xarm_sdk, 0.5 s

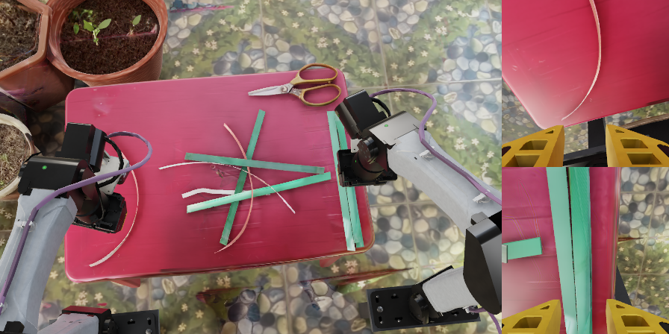R 256 -208 65, 3 1 -100, -2 -100 -1, 26. L 205 272 124, -2 0 -100, -32 -95 0, 24. Camera 0 27 1013, 30 -3 -95, -9 -100 0
right.set_servo_cartesian([255.6, -207.8, 64.5, -179.4, -1.8, -0.9])
right.set_gripper_position(241)
left.set_servo_cartesian([204.9, 272.1, 123.6, 179.8, 1.1, -18.8])
left.set_gripper_position(217)

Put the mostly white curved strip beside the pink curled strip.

right.set_servo_cartesian([247.9, -269.1, 130.8, -180.1, 0.6, -0.1])
right.set_gripper_position(250)
left.set_servo_cartesian([229.1, 192.2, 106.5, 179.9, 0.0, 1.5])
left.set_gripper_position(221)
